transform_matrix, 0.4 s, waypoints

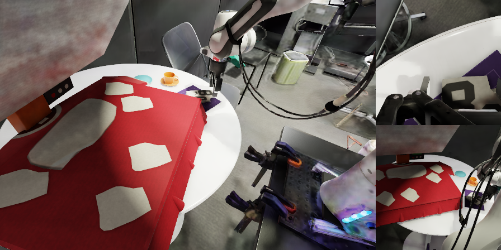R 552 -320 26, -3 2 -100, -55 84 4, 83. Camera 327 446 526, 29 -67 -69, -87 -48 10
matrix: -0.836 -0.548 -0.031 0.552 -0.549 0.835 0.024 -0.320 0.012 0.037 -0.999 0.026; gripper: 0.083

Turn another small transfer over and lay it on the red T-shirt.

matrix: -0.752 -0.659 -0.005 0.544 -0.659 0.752 0.001 -0.319 0.003 0.004 -1.000 0.017
